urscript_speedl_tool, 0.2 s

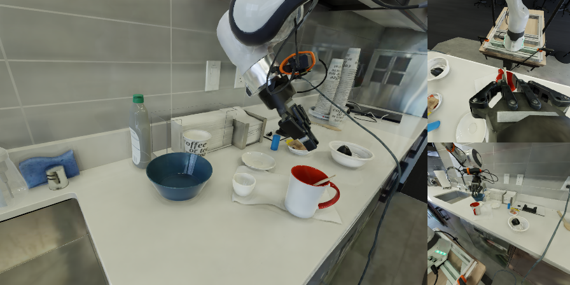R 243 190 436, 63 69 -36, -52 3 -85, 24. Camera 378, 4 43 90, 100 -8 0

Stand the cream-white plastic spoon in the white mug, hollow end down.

speedl(in_tool([0.000, 0.000, 0.000, 0.00, 0.00, 0.00]), a=5)
rq_move(186)
